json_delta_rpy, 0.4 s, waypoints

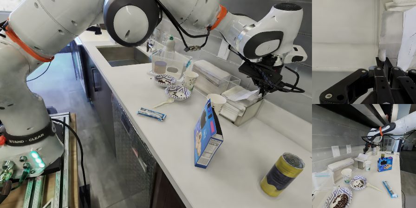R 864 -121 182, 39 7 -92, -15 99 1, 9. Camera 182 -506 497, 36 75 -56, 92 -38 9

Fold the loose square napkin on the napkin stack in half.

{"arm": {"position": {"x": 8.1, "y": -27.7, "z": 51.7}, "rotation": {"roll": 0.4, "pitch": -0.7, "yaw": 4.7}, "grip": 0.00}}
